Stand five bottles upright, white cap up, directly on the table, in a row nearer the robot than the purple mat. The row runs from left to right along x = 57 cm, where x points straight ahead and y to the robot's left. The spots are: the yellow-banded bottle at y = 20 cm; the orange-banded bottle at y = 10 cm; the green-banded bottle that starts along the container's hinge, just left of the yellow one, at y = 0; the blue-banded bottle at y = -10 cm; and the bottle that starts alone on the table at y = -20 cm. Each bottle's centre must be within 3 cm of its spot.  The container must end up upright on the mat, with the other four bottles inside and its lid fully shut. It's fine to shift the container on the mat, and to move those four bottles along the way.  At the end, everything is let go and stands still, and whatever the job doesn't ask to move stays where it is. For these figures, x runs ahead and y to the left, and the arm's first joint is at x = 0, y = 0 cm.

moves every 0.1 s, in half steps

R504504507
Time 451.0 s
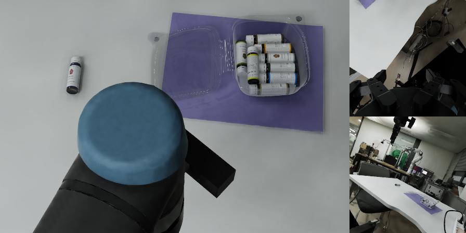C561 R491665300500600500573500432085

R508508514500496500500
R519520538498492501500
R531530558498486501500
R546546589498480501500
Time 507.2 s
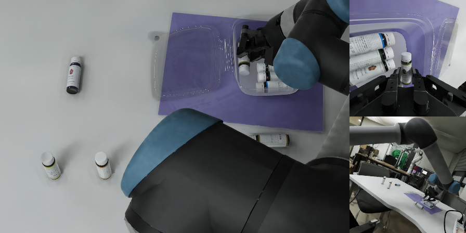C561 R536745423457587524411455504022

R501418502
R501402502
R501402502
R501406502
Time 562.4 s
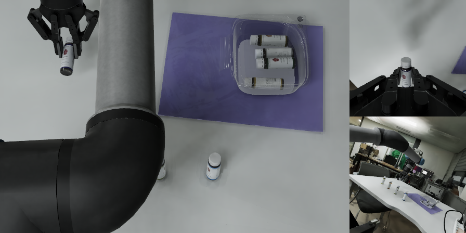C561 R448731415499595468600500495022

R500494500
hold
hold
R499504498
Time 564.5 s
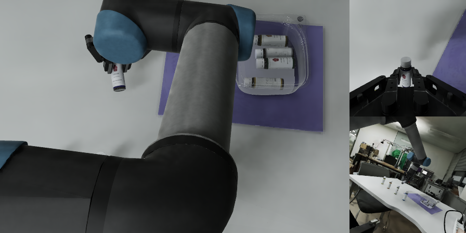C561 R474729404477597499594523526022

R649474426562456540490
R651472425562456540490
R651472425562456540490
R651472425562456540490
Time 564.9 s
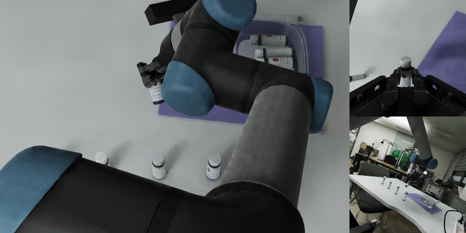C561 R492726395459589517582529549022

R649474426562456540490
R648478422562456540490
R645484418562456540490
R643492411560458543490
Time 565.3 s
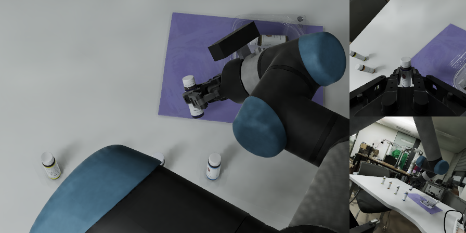C561 R509724386440575527566527570022

R639500406560458543490
R635512398560458543490
R630520394560458543490
R622526396557462540490
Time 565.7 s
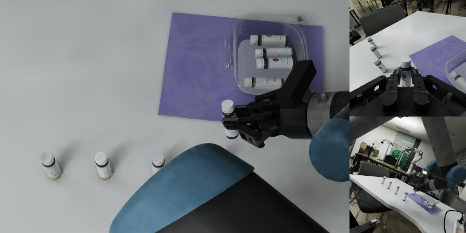C561 R525725374423556530547518587022

R615528400552464537490
R599528411547470532490
R587528421540472530490
R564540440529480523490
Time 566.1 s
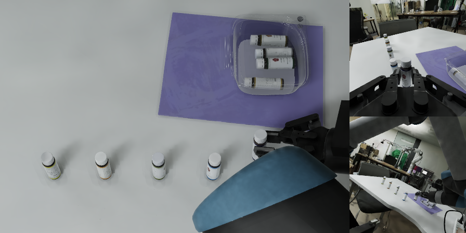C561 R538729363412538528532506594022

R546554458521486517490
R528560473513492509490
R516562485508496506490
R510552491
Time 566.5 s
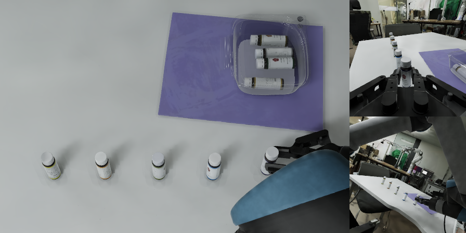C561 R542736359409531526528501596022

R505542496
R504528499
R504516499
R504510499
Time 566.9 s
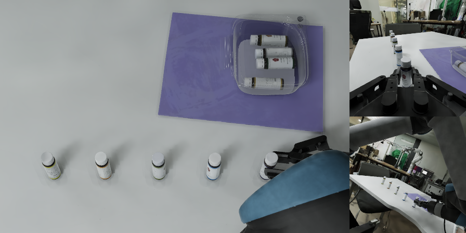C561 R542739358408530526528500596022

R504504499
R502502499
hold
hold
R502502499499498498520
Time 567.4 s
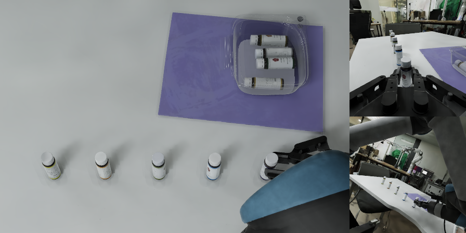C561 R542740358408530526528500596022

R502500499499498498520
R502500499500500500520
R502500499500500500520
R508494498500500500513
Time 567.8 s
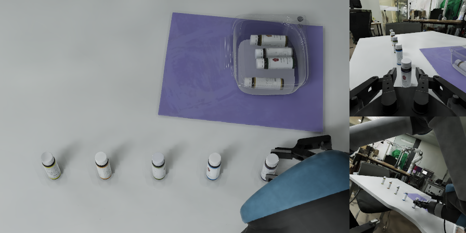C561 R543740358409531526527500596042

R513490496
R533474491
R548460486
R554430484
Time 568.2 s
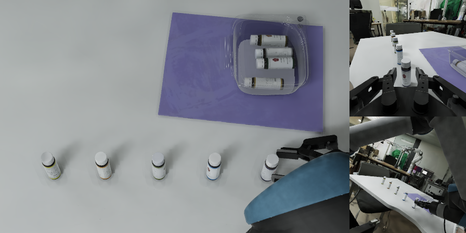C561 R545739357409531526527500596042

R556404484
R546388487
R536380489
R527390492
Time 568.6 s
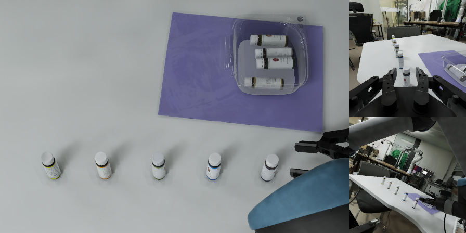C561 R552727356408531526527500596042

R519402494
R513424496
R510442497
R506462498
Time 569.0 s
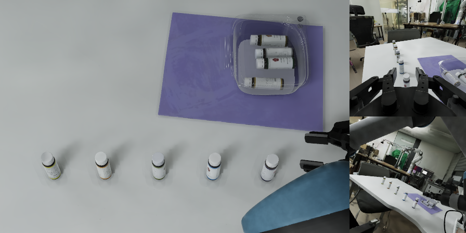C561 R553718355408531526527500596042

R504474499
R502484499
R502488499
R500490500
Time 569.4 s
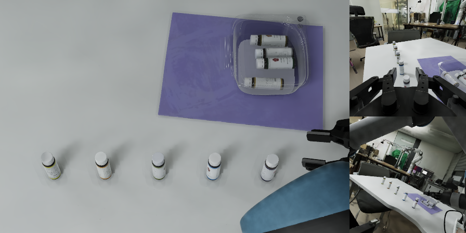C561 R554716355408531526527500596042

R500492500
R500492500
R500494500
hold
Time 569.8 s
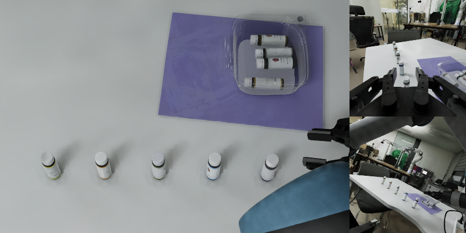C561 R554715355409531526527500596042

hold
hold
hold
hold
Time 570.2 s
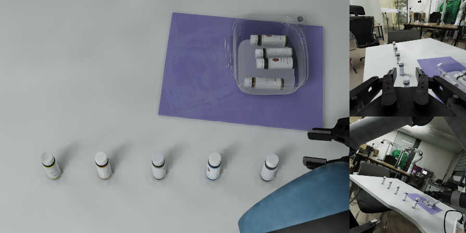C561 R554715355409531526527500596042

hold
hold
hold
hold
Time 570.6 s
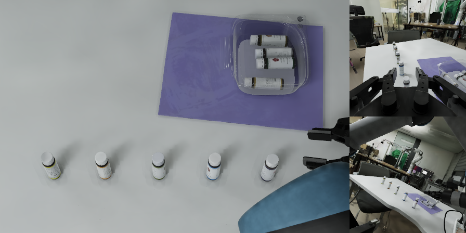C561 R554715355409531526527500596042

hold
hold
hold
hold
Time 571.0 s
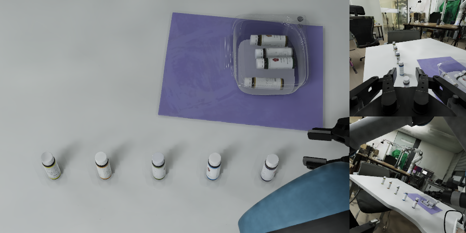C561 R554715355409531526527500596042

done
